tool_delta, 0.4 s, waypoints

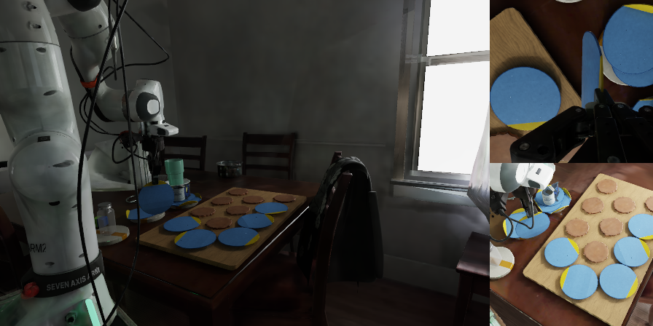R -330 273 1018, -6 100 5, -46 -7 89, 2. Camera 437, -1 21 98, 100 4 0

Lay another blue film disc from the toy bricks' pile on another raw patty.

R443471493485508465498
